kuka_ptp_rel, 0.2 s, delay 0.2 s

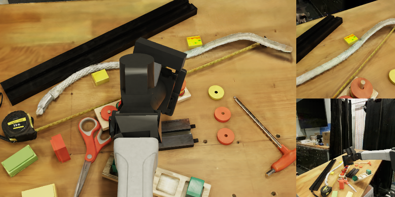R joints 6 128 115 -19 19 14, 618 16 54, 83 -25 -50, -31 -95 -4, 48. Camera 150 -1 777, 52 5 -85, 9 -100 0

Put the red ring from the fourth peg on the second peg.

PTP_REL {A1 -0.02, A2 0.11, A3 0.12, A4 -0.05, A5 -0.01, A6 -0.01}
GRIP(48.5)
